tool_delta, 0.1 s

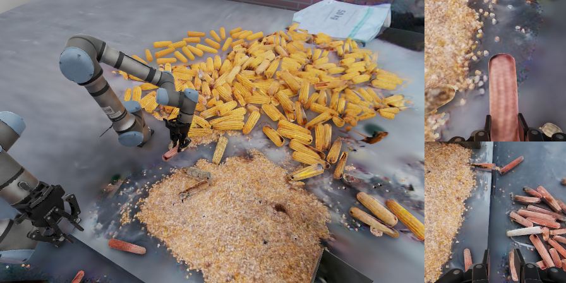R -374 691 300, 43 88 -22, -43 -1 -90, 33. L -188 1037 909, -29 90 -32, -75 0 67, 33. Camera 1114, 0 73 68, 100 0 0

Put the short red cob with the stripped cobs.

L502500496500500500467
